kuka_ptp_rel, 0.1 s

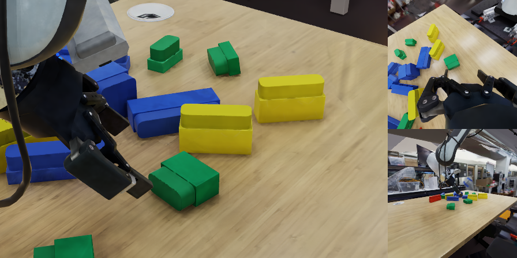R joints 9 30 21 -110 -34 102 -5, 469 133 100, -24 -60 -77, -82 55 -17, 88. Camera 111 500 464, 51 -67 -54, -80 -61 0

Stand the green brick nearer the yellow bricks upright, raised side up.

PTP_REL {A1 0.40, A2 0.73, A3 -0.16, A4 0.47, A5 -0.72, A6 -0.52, A7 -0.71}
